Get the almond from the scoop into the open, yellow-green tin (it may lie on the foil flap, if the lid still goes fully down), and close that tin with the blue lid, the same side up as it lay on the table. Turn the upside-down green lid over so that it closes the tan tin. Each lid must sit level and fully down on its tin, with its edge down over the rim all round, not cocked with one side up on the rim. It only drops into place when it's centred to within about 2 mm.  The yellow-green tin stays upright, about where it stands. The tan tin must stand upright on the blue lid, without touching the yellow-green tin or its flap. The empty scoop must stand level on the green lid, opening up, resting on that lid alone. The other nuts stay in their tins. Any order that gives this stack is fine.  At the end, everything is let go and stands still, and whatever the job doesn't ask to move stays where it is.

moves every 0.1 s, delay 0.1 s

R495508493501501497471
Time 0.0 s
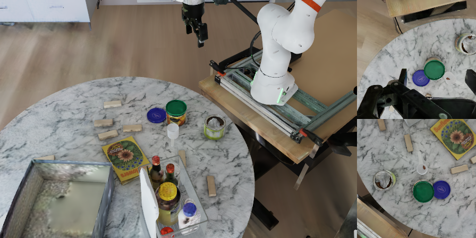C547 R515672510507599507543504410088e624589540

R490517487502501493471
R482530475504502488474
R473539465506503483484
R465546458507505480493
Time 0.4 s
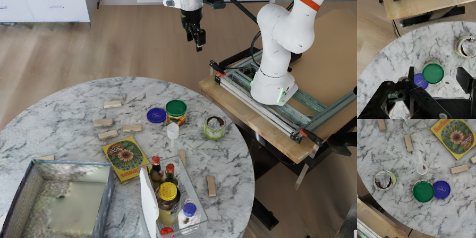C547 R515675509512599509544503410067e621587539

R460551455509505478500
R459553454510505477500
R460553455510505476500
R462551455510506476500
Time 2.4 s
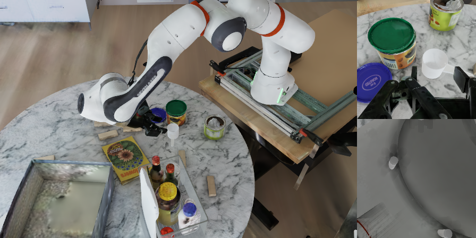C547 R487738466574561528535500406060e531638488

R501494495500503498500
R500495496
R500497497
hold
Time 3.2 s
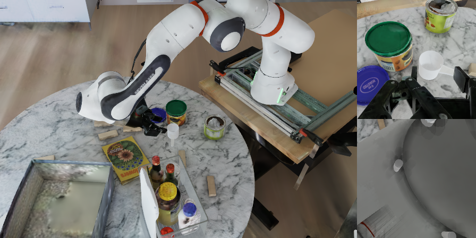C547 R487736465576560525532500405060e530639488

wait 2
R508506503500493501500
R515512504500488501500
R517513505500486501500
R518515508500486501500
R516512511500487502500
R513509513499489502500
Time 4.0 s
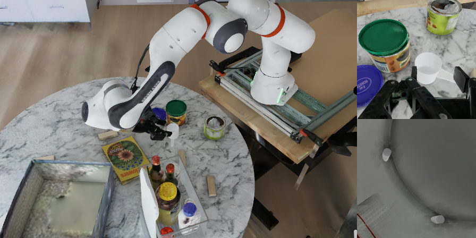C547 R492740464575558532540500408060e531639486

R511506514498491502500
R509504514498493503500
R508503514498494503500
R508503514498494503500
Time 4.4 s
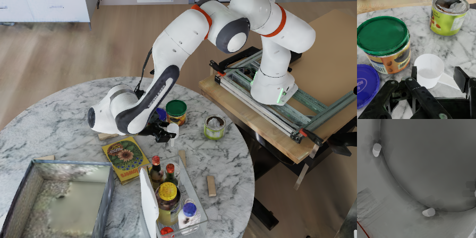C547 R495743465573558536544500410060e533638485

R509503513498494502500
R508503512499495502500
R506501510499495503500
R503500509499495503500
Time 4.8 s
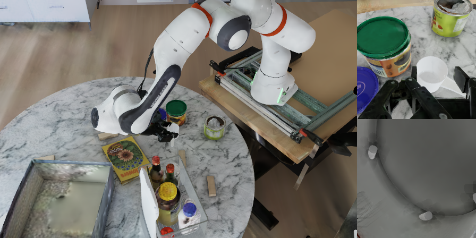C547 R497744467573558536544500410060e533636485

R501498509499495503500
R501498508499495503500
R500498508499495503500
R502498508499496502500
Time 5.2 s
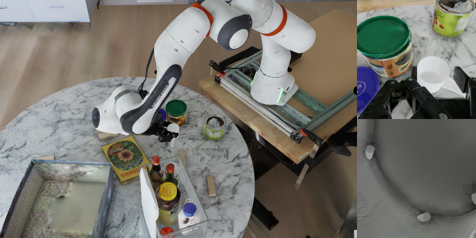C547 R496744467572559537545500411060e534635485

R505499507
R505501506
R504503504
R502503503
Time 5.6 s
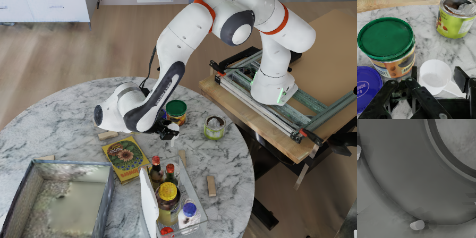C547 R497743468570560538548500412060e535631485

R500502501
R498501500
R497501499
R497500499
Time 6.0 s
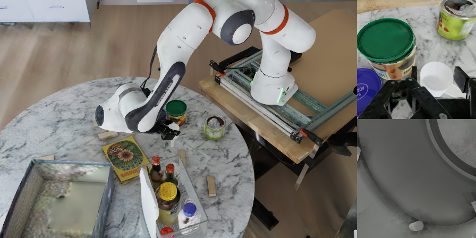C547 R498744469570560539548500412060e535631485

R497500499
R497500499
R497500499
R498501499
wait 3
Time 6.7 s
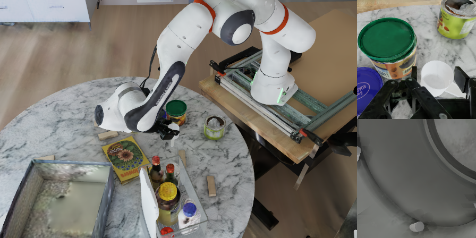C547 R497744469570560538548500412060e535631485

hold
hold
hold
hold
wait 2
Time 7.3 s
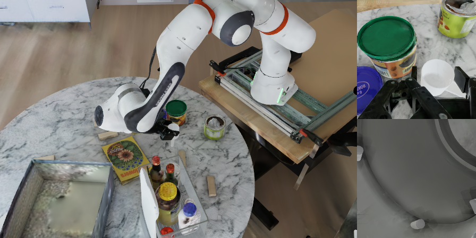C547 R497744469570560539548500412060e535632485

R501498499
R501498499
R501498500500500499460
R502498500500500499460
R501499500500500499460
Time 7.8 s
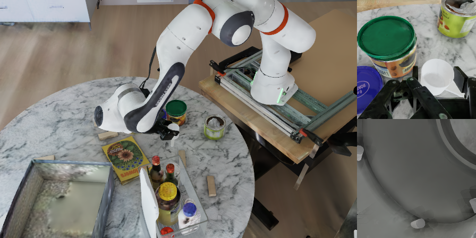C547 R497744469570560539548500412052e535632485

R501499500500500500460
R501500499500500500460
R500500499500500500460
R500500500500500500460
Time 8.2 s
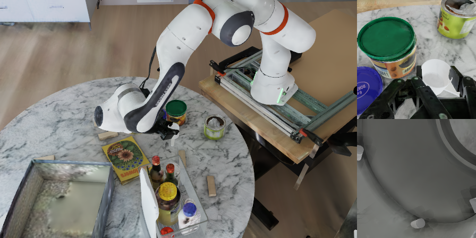C547 R497744469570560539548500412047e535632485

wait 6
R500499500
hold
R500494496
R499490492
R502479489500502501490
R505470487500504501490
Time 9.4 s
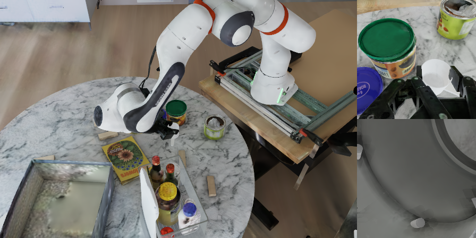C547 R497743468570560539548500412046e535632485

R511463490500512501490
R516458493500518501490
R521462498500526501490
R525468503500531501490
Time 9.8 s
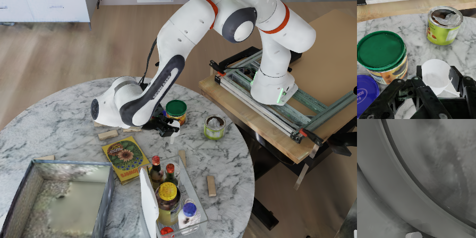C547 R498734465573560532541500409046e537628486

R529474506501535501490
R531479506501537501490
R532483505501537502490
R534485504502537503490
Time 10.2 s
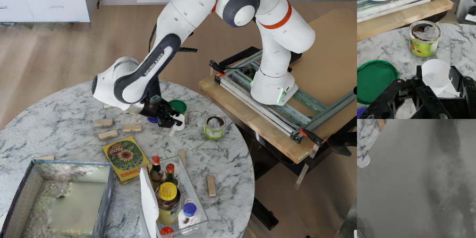C547 R503727466581558508510499401046e539618493

R535487503502537503490
R537487503502537503490
R537488503502537503490
R538488504503538502490
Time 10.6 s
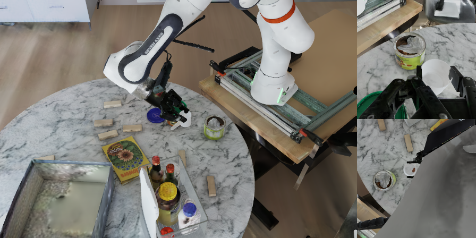C547 R510724466579558480476499403046e546608501

R538489504503538502490
R538490504503538502490
R538492505503538502490
R538492506503538501490
